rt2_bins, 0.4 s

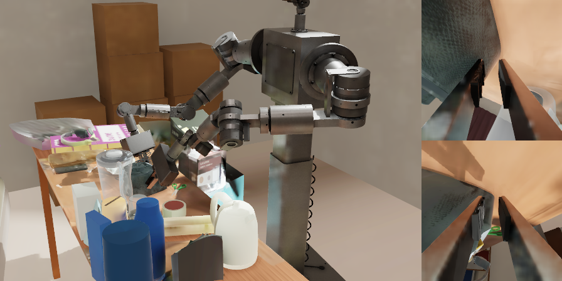R 548 -272 55, -23 39 -89, -82 -58 -4, 16. L 584 -69 69, 47 -37 -80, -2 90 -43, 16. Camera 941 1677 911, -32 -88 -34, -94 34 0

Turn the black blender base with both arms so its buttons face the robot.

0 124 129 130 126 134 119 210 134 124 129 128 124 122 210
